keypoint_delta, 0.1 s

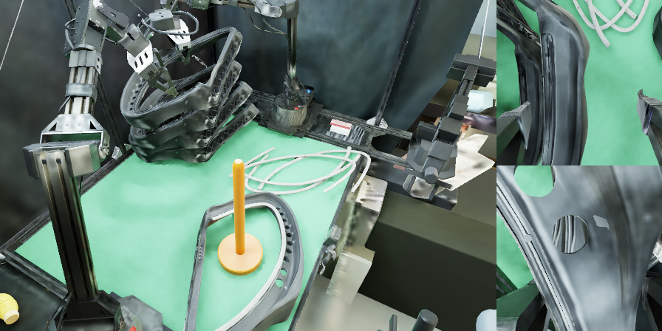R -214 432 1001, -7 97 22, -43 -23 87, 53. L -194 378 705, 52 82 25, 38 4 -92, 76. Camera 723, 0 68 73, 100 -1 0

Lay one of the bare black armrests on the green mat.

R502492492480490532514509461 L508499502498500493505500496
